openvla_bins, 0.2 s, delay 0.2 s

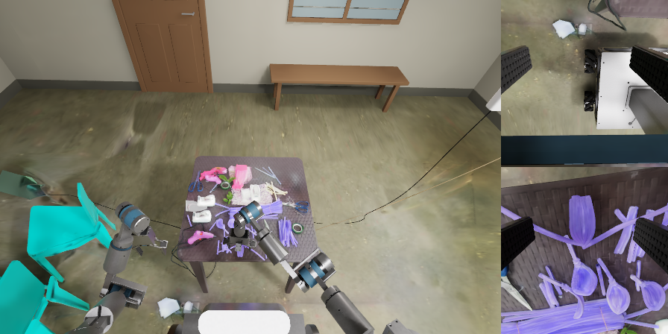R -53 403 1286, -3 56 82, -99 -11 4, 91. L -420 378 1131, 0 66 75, 100 -1 1, 93. Camera 1290, 2 -66 -75

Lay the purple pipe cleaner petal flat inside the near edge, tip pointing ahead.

128 127 127 128 128 128 253 128 128 128 128 128 128 255
